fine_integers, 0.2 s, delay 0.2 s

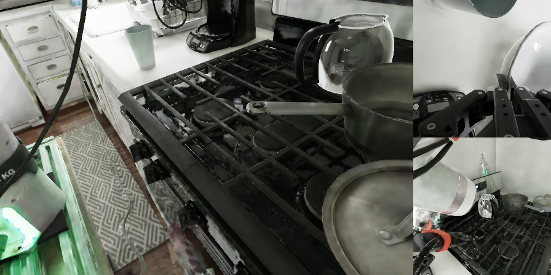R 540 438 155, -13 61 -78, -17 76 63, 6. Camera 145 -468 360, 37 70 -61, 83 -54 -12
54005,43819,15453,3180,-28848,-10210,638

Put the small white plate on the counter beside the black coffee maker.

54962,46003,7884,3032,-28698,-10432,11
